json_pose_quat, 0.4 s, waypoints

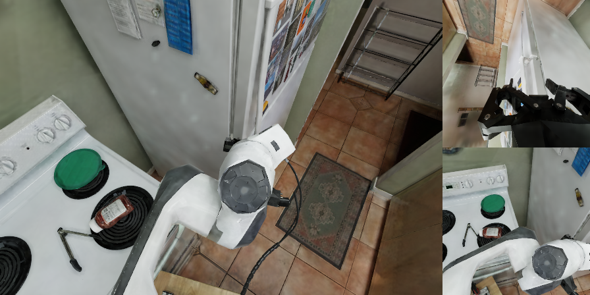R 496 38 353, 71 1 -70, -2 100 0, 84. Camera 130 35 878, 53 14 -84, 26 -97 0
{"arm": {"position": [0.496, 0.038, 0.353], "rotation": [0.385, -0.009, 0.923, 0.002], "gripper": 0.084}}

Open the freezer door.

{"arm": {"position": [0.575, 0.036, 0.275], "rotation": [0.383, -0.010, 0.924, 0.002], "gripper": 0.031}}
